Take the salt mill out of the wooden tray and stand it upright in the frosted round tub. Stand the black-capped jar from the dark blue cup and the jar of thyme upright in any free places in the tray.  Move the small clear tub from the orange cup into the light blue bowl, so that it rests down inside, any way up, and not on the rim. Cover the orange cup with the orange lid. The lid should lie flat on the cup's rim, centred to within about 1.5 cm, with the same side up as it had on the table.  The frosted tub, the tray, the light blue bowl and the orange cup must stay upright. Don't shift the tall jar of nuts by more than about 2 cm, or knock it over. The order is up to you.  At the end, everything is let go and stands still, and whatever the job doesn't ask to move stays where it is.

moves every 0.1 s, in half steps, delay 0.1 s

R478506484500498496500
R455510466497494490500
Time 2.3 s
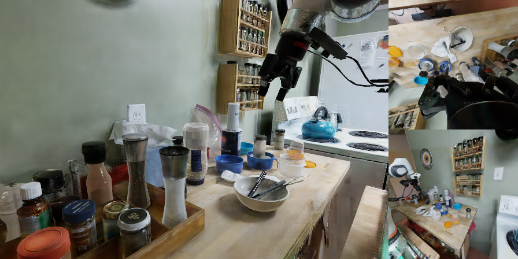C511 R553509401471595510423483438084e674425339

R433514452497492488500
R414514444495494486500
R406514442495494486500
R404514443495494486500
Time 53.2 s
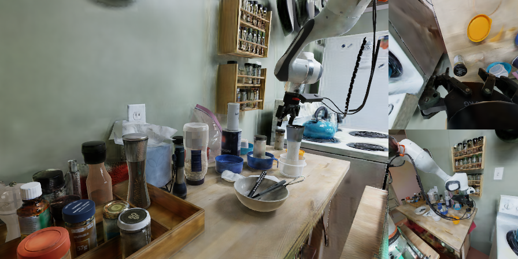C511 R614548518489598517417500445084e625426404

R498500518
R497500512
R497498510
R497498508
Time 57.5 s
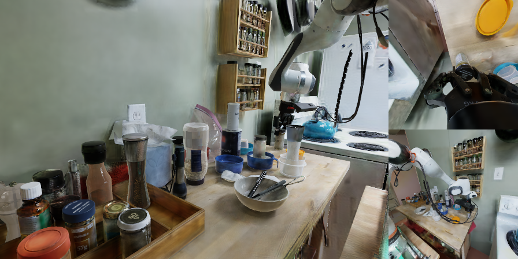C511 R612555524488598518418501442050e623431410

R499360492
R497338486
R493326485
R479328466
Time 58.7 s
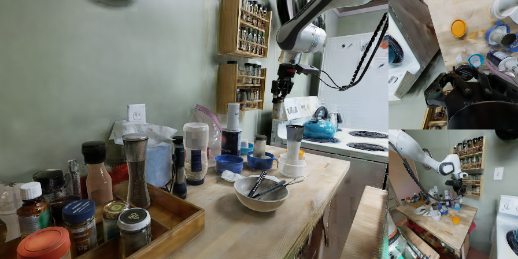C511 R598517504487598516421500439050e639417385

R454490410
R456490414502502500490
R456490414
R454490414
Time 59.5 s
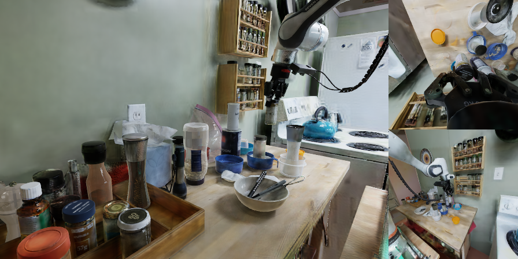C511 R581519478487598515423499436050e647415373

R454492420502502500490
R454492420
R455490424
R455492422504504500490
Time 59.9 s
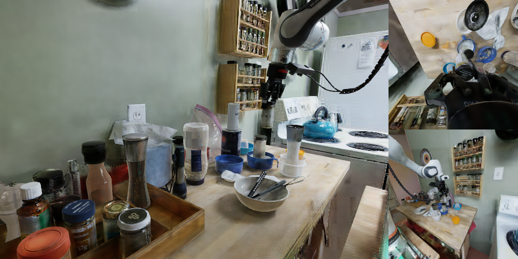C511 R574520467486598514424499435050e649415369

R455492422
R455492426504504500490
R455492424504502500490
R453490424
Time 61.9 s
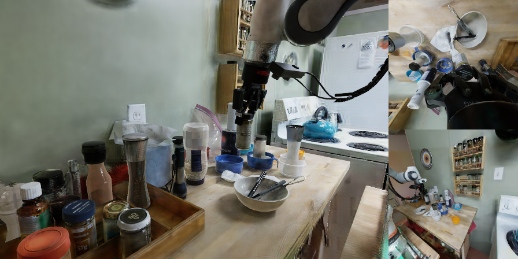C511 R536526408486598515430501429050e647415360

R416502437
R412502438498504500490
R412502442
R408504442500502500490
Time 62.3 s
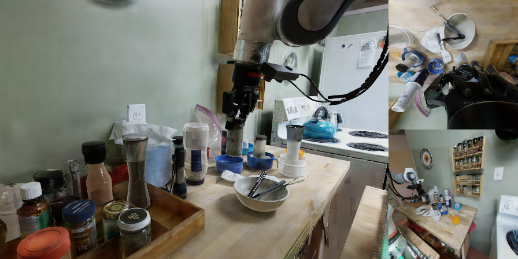C511 R527528397485598514431500428050e641415362

R405504445
R405506447
R401508449502504500490
R399510449502502500490
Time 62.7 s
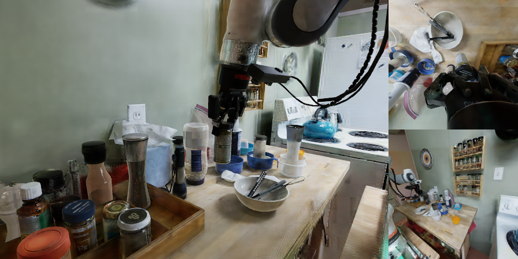C511 R517530388485598514432500427050e633416364

R399510453
R395512455
R392512458502504500490
R392514462502504498490
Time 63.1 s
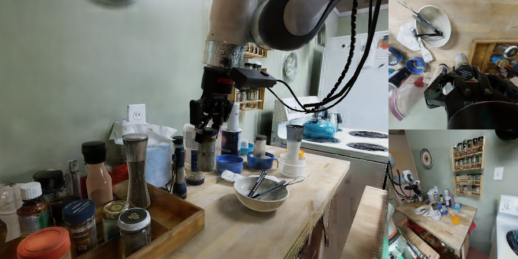C511 R506532380484598513434499425050e623418368

R390516464502504498490
R393518468
R397518473502504496490
R418512483502506496490
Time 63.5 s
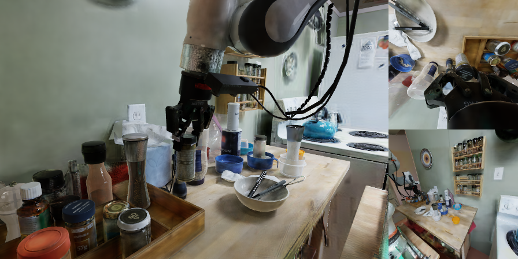C511 R493535373483598512435498424050e612422371

R429510488504506496490
R437508494504506496490
R443504493506506497490
R447504495506506497490
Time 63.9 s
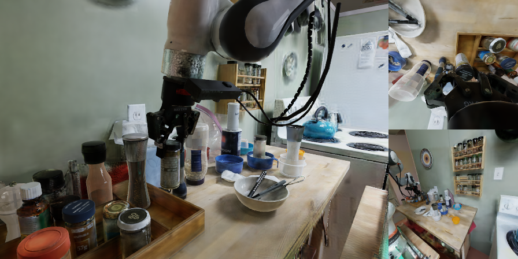C511 R486538370483598511436497423050e605425373

R453502496506506497490
R460502500506508495490
R464500503506508495490
R466500503506508497490
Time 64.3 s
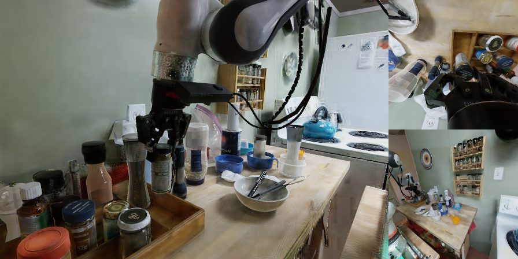C511 R482539368483598510437497423050e601428374

R466500503508508497490
R468500505508508497490
R474498506508508497490
R479496510506508497490
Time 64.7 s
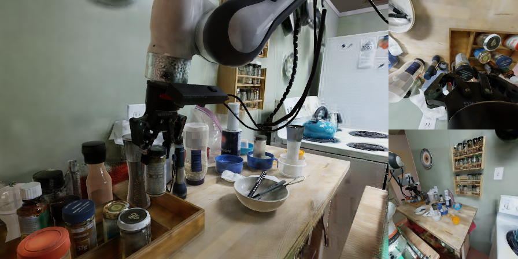C511 R479540366483598510437497422050e599429374

R483494514508508497490
R485494515508508497490
R487494515508508497490
R487494515508508497490
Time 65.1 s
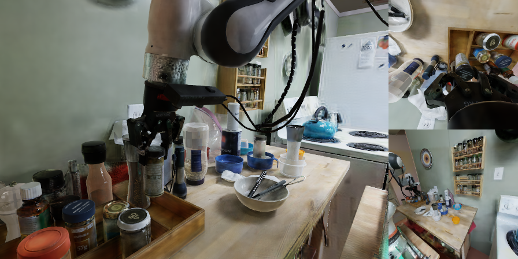C511 R478540367483598511437498423050e598430374

R487494511506506497490
R491498507504504498490
R494500505
hold
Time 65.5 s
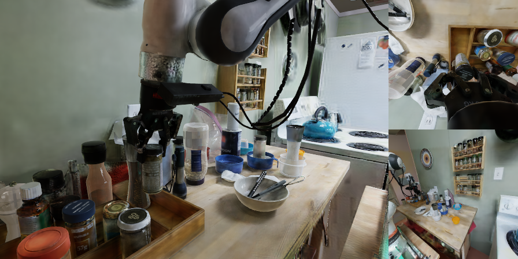C511 R477539368485598514434501425050e596431374

hold
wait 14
R502524500
R502550500
R502570500
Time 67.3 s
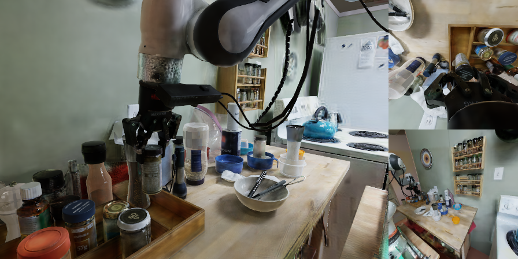C511 R477541368486598514435501424050e595432374

R496582500
R490580501
R488574499
R488560499
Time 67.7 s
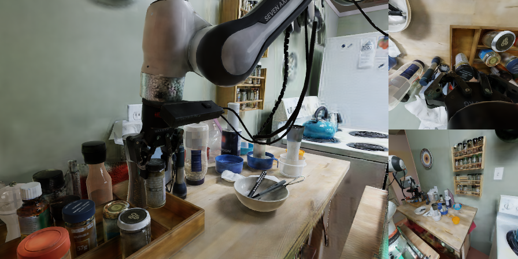C511 R478551368487598514435502424050e593434375

R488548497498504504490
R488532499498504504490
R488522499499504506490
R488514499
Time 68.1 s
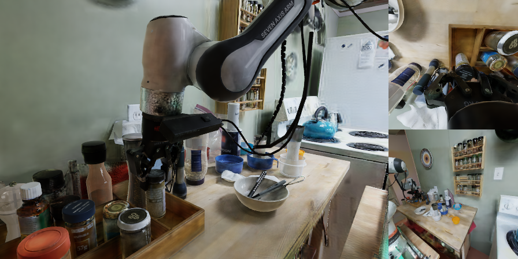C511 R478556368487598514435502424050e591436375

R490512499
R492512499500502504534
R492512501500502504534
R494510501500502502534
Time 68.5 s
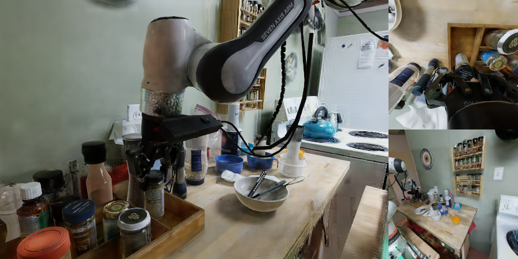C511 R477556368485598514435501424056e590436375

R496510500500502502527
R498508500500500500519
R500506500500500500511
hold
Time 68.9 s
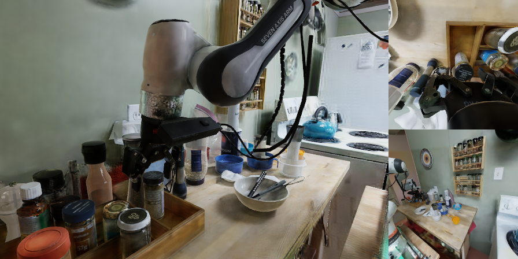C511 R477557368484598514434500425084e590436375

hold
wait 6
R504450504
R509402507
R528376524
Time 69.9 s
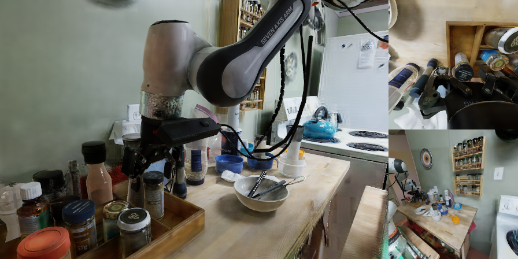C511 R476554368483598515434500425084e592435375

R554366537497500494500
R579398549495498492500
R597436553493498491500
R606474557493496491500
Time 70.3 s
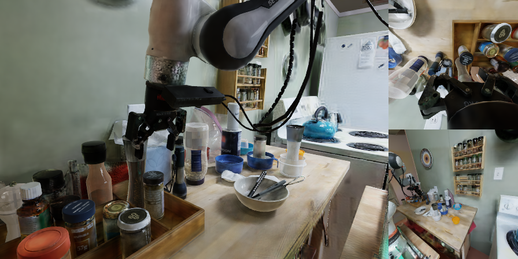C511 R481537375483597515433500426084e600428374

R609494554493496491500
R605500553493496491500
R599498551493496495500
R595494553493496495500
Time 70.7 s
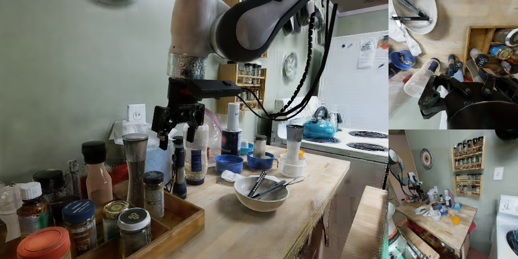C511 R493538385488598513432502427084e609423374

R593492556494496497500
R594492558494496497500
R592492558494496499500
R590494560494496499500
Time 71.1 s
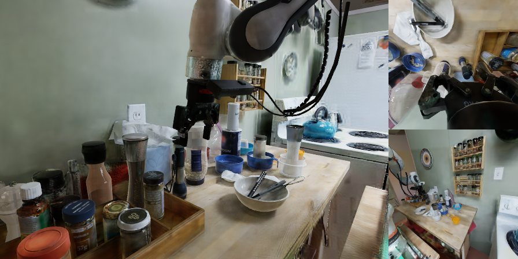C511 R505538394490599511432502427084e616420374

R588494560494496499500
R586494560494496499500
R584494561494496499500
R582494561494496499500
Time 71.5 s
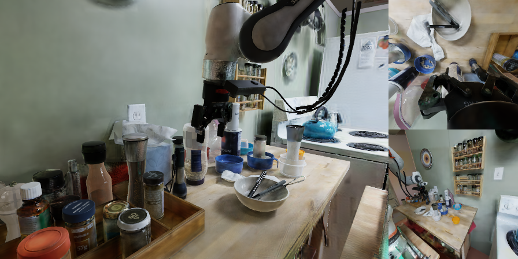C511 R516538405492599510432502427084e622418373

R582494561494496499500
R580494561494498499500
R578494561494498499500
R576494561494496499500
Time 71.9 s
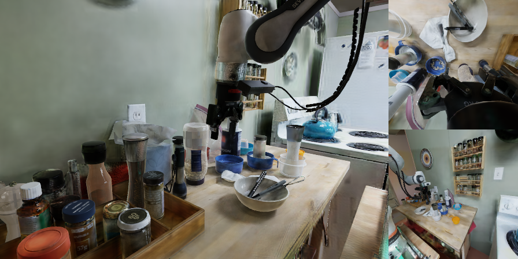C511 R526539416494599508431502427084e627417373

R576494561494496499500
R576494561494496499500
R576494561494496499500
R574494561494496499500
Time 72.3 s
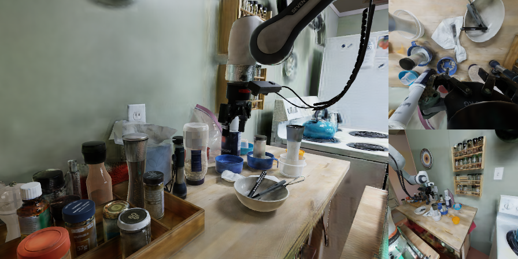C511 R536539427495600507431502428084e630416373

R574494559492496499500
R572494560492496499500
R572494560492496497500
R570494560492496497500
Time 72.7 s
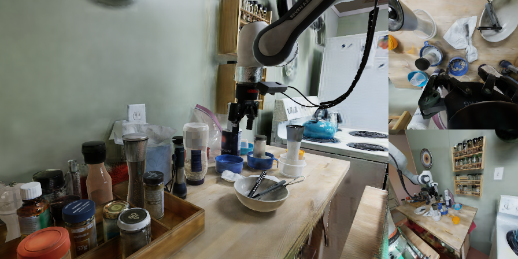C511 R547540439497600506431502428084e632416374

R568494560492496497500
R566494560492496499500
R564496562492496499500
R544496540492496499500
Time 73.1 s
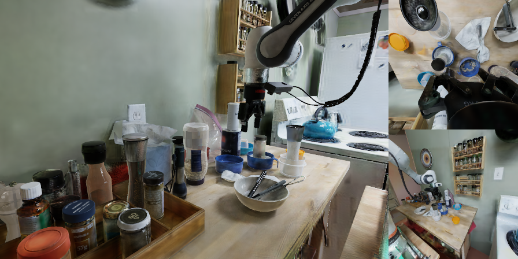C511 R556540449498600505431502428084e633416376

R540500537492496499500
R531502533492496499500
R531504535492496499500
R523504528492496499500
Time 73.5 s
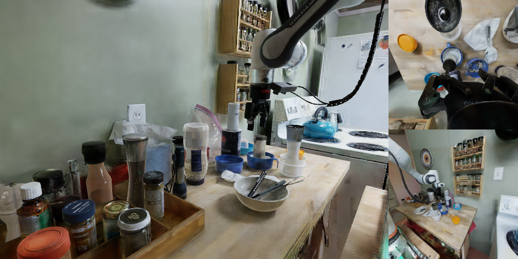C511 R563540455499600504430502428084e634416377

R517506527492496499500
R512508523492496499500
R510508521492496499500
R510508519492496499500
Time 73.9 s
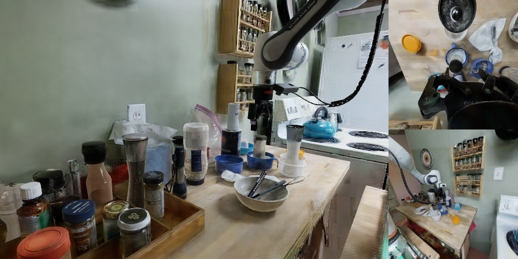C511 R566541458499600504430502428084e634416378

R508506519492496499500
R508506519492496499500
R508504517492496499500
R508504517492496499500
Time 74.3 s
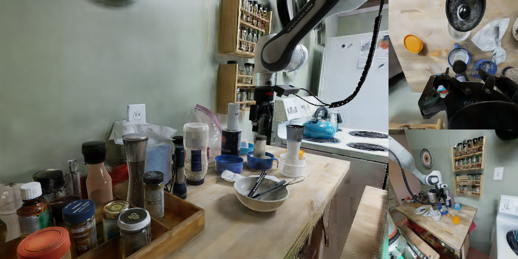C511 R568543461500600503430502428084e633417380

R505502514494496499500
R501500510494496501500
R499500506494496501500
R496498504494496501500
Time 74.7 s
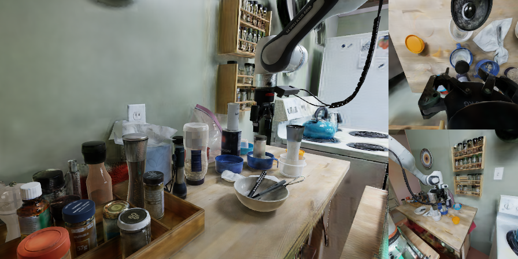C511 R569543461500600503430502428084e632417381

R496498504494496501500
R496498504494496501500
R496498504494498501500
R496500502
R496500500
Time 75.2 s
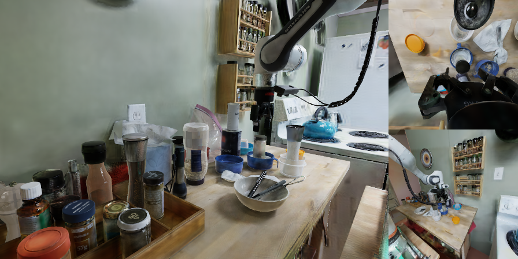C511 R569543462500600500431500427084e632417382

R496500496
R498500496
R498500496
hold
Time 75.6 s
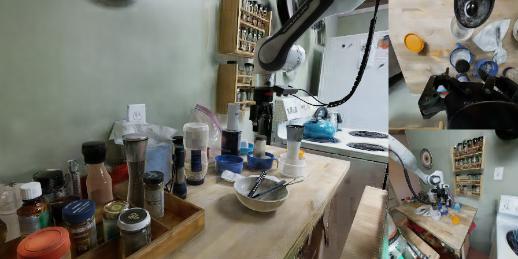C511 R568543462500600500432500427084e631417382

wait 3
R502520500
R500542498
R500556498
R498564500
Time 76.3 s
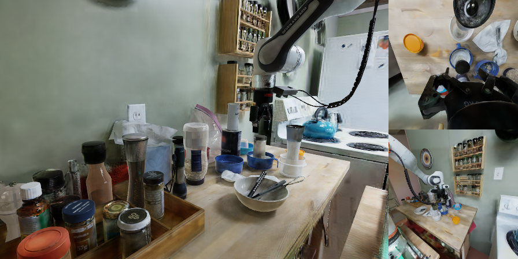C511 R568546462501600499431500427084e630418384

R498560500
R498550500
R498532500
R498518500
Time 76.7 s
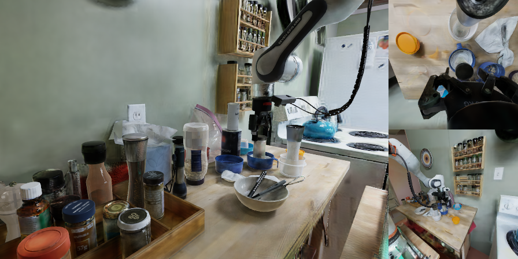C511 R568554462502600498431500427084e627419387

R500508500
hold
hold
R502502498
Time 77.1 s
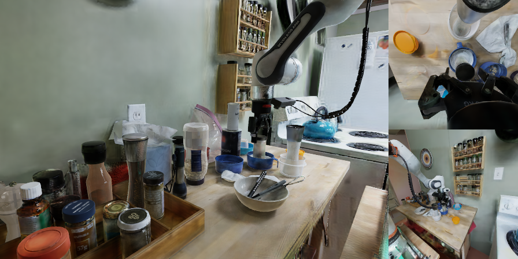C511 R568555462501600499431500427084e626420388

R502500496502500502460
R502498498500500500460
R502496498500500500460
R500494498500500500460
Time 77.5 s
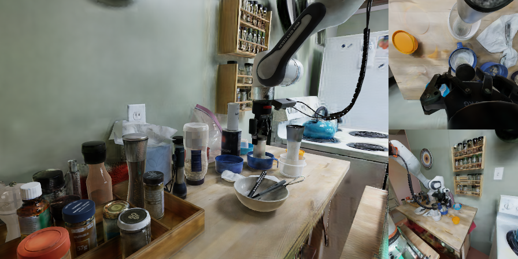C511 R568555462500600500431500427063e626420388

R500494498500500500460
R502494498500500500460
R502496498500500500460
R500496498500500500460
